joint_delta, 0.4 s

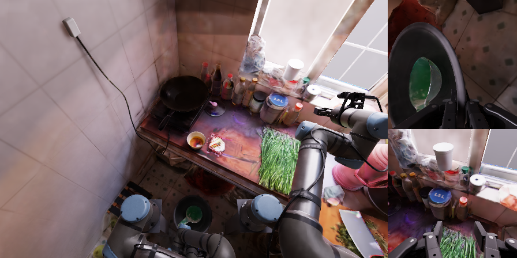R joints -118 -64 -120 -40 106 -15, 380 -553 1141, 75 -9 -66, -11 -99 1, 53. L joints -200 -190 -114 24 129 -26, -58 22 270, 62 -11 -77, -78 -8 -62, 12. Camera -157 40 1809, 54 -1 -84, 0 -100 1

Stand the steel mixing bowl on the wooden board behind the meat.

R500500500500500500499 L466688384386482425488
